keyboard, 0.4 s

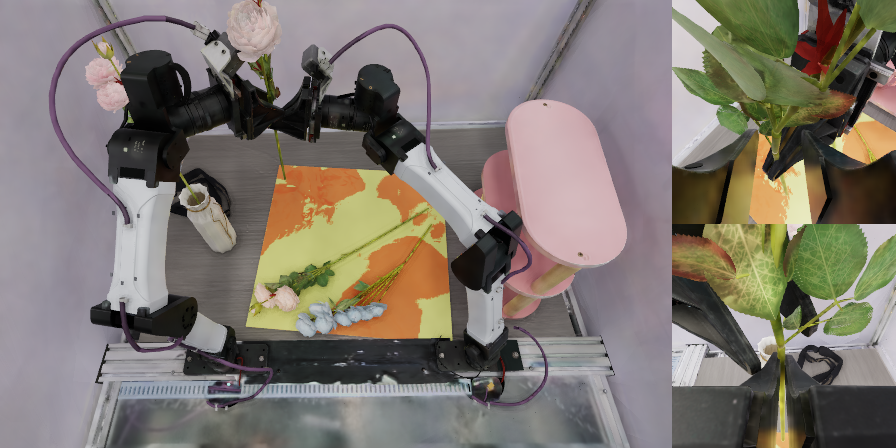R -131 497 502, -99 -12 6, 6 1 100, 3. L -126 453 498, 78 16 60, 60 7 -80, 34. Camera 955, -2 87 49, 100 3 0

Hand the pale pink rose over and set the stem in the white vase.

R> d1 r1 i1 x3 L> d5 f1 w4 x1
